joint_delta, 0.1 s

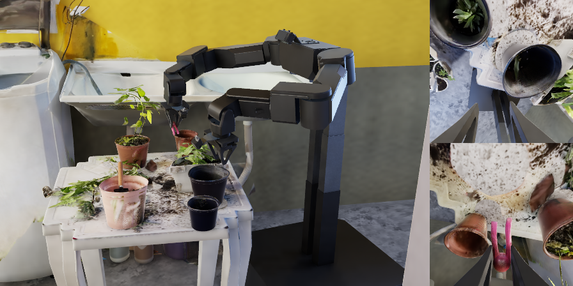R joints -77 36 87 -79 -73 50 89, 475 -202 172, 2 -16 -99, 100 8 1, 21. L joints 80 -49 -86 97 106 62 -73, 449 267 197, -5 -17 -98, 28 -95 14, 38. Camera 978 1692 805, -32 -88 -34, -94 34 0

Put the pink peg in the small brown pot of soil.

R480567559414520494507493 L500500500500500500500502
